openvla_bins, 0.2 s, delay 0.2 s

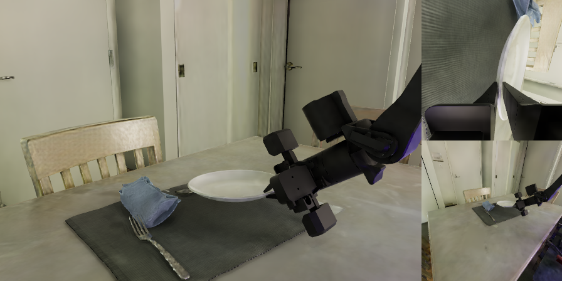R 114 99 649, -57 41 71, -41 -89 19, 5. Camera 320, 0 -97 -24

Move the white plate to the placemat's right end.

130 130 131 125 131 126 0
